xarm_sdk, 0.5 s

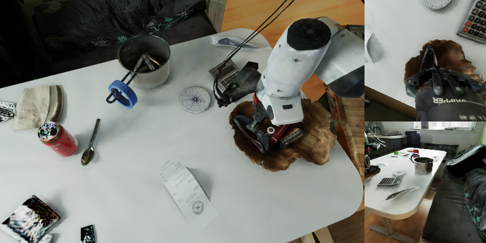R 456 198 50, 1 1 -100, -55 -84 -2, 5. Camera 640 525 680, 4 -46 -89, -100 -8 -1
arm.set_servo_cartesian([455.8, 197.9, 50.2, -179.0, -0.2, -33.1])
arm.set_gripper_position(44)

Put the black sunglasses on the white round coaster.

arm.set_servo_cartesian([501.1, 163.7, 111.7, -179.2, 3.4, -36.6])
arm.set_gripper_position(0)
